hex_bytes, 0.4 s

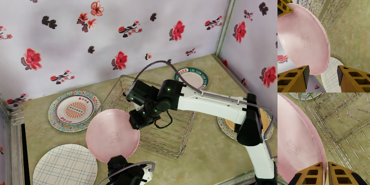R -10 768 553, -40 89 22, 80 22 57, 5. L -62 791 397, -10 53 84, 26 83 -49, 42. Camera 964, 0 73 68, 100 0 0

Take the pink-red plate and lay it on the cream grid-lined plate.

7FB801809800800800FFF8017FE7FF8008068028DF
